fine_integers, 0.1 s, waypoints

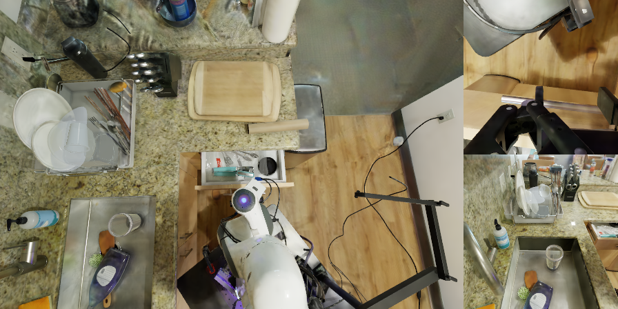R 268 -181 129, -7 -7 -100, 51 86 -9, 61. Camera 312 -126 1123, 17 -13 -98, -60 -80 0
26786,-18053,12892,-8205,-29776,1287,6074

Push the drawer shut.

26130,-18418,6399,-9562,-29737,1606,6129
